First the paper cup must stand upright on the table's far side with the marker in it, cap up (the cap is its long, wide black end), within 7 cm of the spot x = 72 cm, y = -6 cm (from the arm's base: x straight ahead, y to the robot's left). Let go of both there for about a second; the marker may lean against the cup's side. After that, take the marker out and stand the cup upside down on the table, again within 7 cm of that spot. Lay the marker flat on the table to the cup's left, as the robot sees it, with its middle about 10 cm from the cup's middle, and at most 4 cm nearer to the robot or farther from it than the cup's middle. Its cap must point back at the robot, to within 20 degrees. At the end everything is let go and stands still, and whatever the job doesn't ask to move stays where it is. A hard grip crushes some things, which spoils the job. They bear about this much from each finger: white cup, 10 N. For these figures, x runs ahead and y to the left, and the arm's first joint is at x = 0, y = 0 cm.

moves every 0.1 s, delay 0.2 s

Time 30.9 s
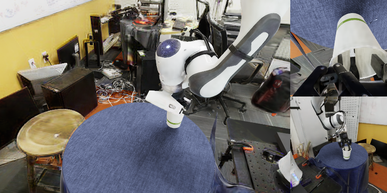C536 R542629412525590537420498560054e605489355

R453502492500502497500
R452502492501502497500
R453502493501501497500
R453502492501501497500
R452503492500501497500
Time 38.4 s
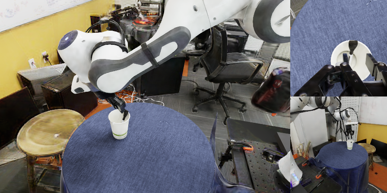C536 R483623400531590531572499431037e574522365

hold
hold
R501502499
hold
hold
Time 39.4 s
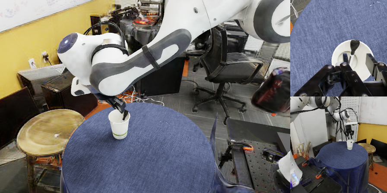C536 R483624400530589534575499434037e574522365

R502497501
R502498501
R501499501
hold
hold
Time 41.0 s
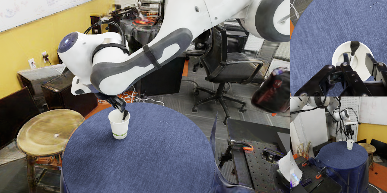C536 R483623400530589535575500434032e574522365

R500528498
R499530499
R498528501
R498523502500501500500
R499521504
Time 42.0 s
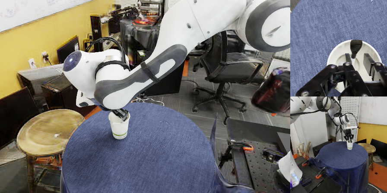C536 R485635401533588535573500432029e572526365

R500513503
R500512503500500500492
R500512504500500500492
R499510503500500500493
R499509503
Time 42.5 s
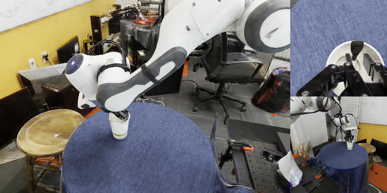C536 R486638402533588535573500431020e572527365

R498508503
R498507502
R498507502
R498507502
R498506502500500500481
R498505502500500500481
R497502501500500500483
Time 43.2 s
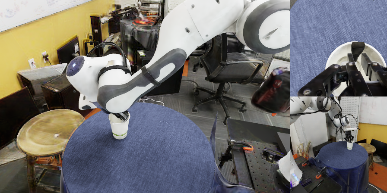C536 R487639402533588535573500432019e571527366

R497503501499500500490
R497503501499501500490
R497503501499501500490
R497502501
R498502499
R499502498
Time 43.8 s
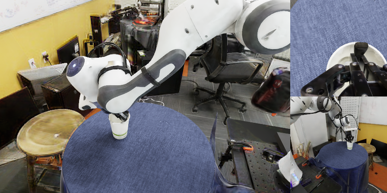C536 R486640403533588535573500431011e571528366

R500502498
R500502498
R500502498
R500502498
R501502497
R501502497
R501502497
R501502497
R501502497
R500493497
R500484497
R503463499498502501490
R507443503496505503490
R513426505493508505490
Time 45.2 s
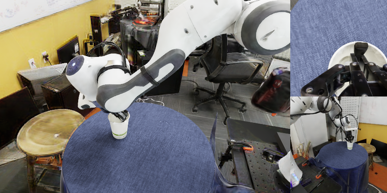C536 R485639403532588535572501431011e572528367

R519416504490511507490
R520427493488513508490
R520443483488513509490
R516469468488515510490
R509489457488517512490
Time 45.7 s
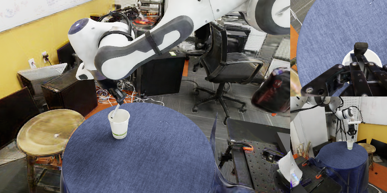C536 R483618407526594524563503422011e578518369

R503502451489519515490
R501507450490520516490
R501506451491521517490
R502503453491521517490
R503501454493522517490
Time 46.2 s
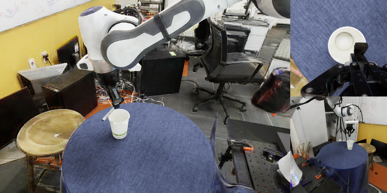C536 R479617394511599507544501410011e583511370

R504500455494522518490
R505502457495522518490
R506504458496521518490
R508514464497521518490
R510522469498520518490
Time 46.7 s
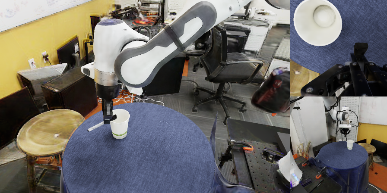C536 R472623378487599498519500402011e587506368

R514517481499515513490
R516522490501513511490
R513526497502513512490
R510533499503513513490
R510539498503512513490
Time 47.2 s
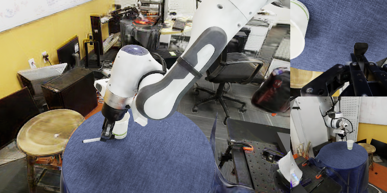C536 R471632368467594499499498400011e585506363

R509538499503510511490
R507531500503509509490
R505523503503507508490
R503510506502506506490
R503505507502505504490
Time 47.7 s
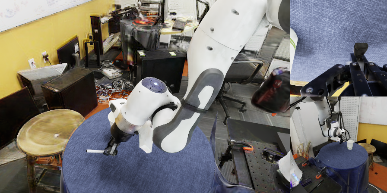C536 R473649365454589505486499401011e577513356

R503502509502504503490
R502501509502504503490
R502501508502503503490
R501500507502503502490
R501500507502503502490
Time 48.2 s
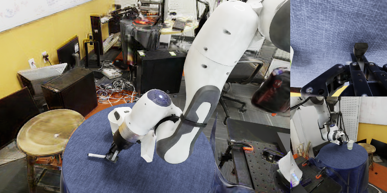C536 R474654365451587507483498401011e574518352

R500500508502503502490
R499498508502502502490
R499498508503502501490
R499498508503502501490
R500497508502502500490
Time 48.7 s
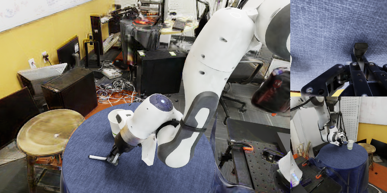C536 R474657364449586507482498402011e572521351

R501497508502502500490
R501497508
R501497508
R501497508
R501497507
R501497505
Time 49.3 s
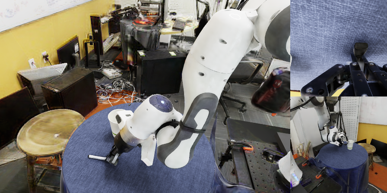C536 R474657365449586508481499402011e572521350

R501497502
R501497501
R501498500
R501498500
R501498500
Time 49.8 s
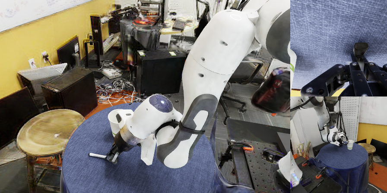C536 R474657367449585510480500402011e572521349

R501498500
R501498500
R501498500
R501498500
R501498500
R501498500
R502498500
R502499500
R502500500
R503500500
R503500500
R502500500
R502500500
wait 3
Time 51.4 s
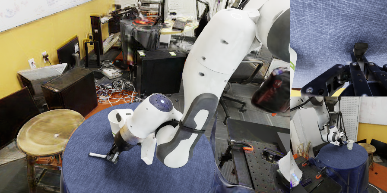C536 R474657367449586510481500402011e572521349

hold
hold
R500500500500500500520
R500500500500500500520
R500500500500500500520
R500500500500500500511
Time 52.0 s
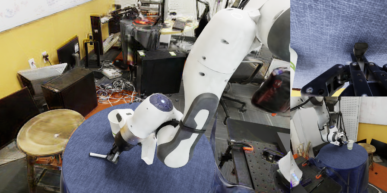C536 R474656367449586510481500402020e572521349

hold
hold
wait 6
R500491500499500498500
R500481499499500497500
R500464500499495493514
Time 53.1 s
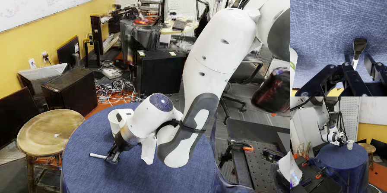C536 R474656367450586510481500402031e573520350

R501451501498490490514
R503442503498484488512
R503437509499480488500
R504442514500478489500
R503449516501477489500
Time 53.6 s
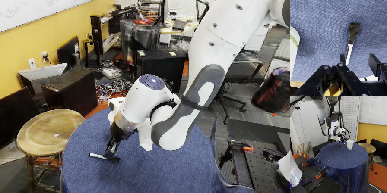C536 R474644366459591503490499400045e580510357

R501463519501476492500
R499474522501475494500
R498487529500475497500
R498496534499475500500
R497502538499475501500
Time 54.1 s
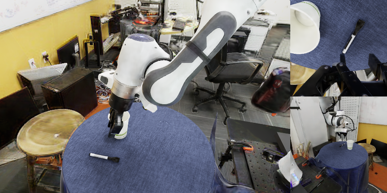C536 R478625373473596493525500403045e594501371

R495506540498475502500
R493508540497475503500
R491508540496475503500
R488507529496484503500
R487507527496486503500
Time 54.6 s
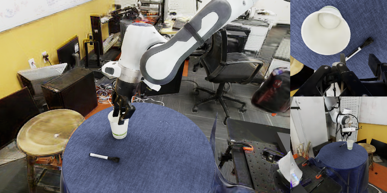C536 R483624386478597486555501416045e598502380

R486506524497487503500
R487506522497488503500
R487505523497490503500
R488506522497492502500
R488506521498493502500
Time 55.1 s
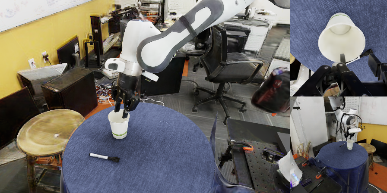C536 R484625394481596480572500430045e599506388

R487506518498495502500
R487506517498496502500
R487506517498496502500
R488506518499496502500
R488507517499497502500
